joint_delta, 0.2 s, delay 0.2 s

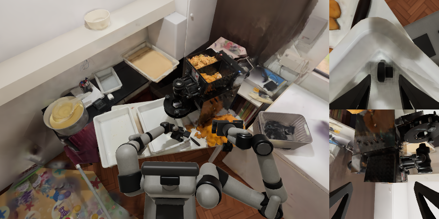R joints 49 77 126 -137 16 -68 -81, 279 -258 561, 77 -3 -63, 2 100 -2, 89. L joints -28 4 -56 -57 -30 5 -59, 412 -77 52, -17 -37 -91, -91 42 0, 40. Camera -146 0 1324, 54 4 -84, 3 -100 -2

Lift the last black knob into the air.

L517466529561468464512499
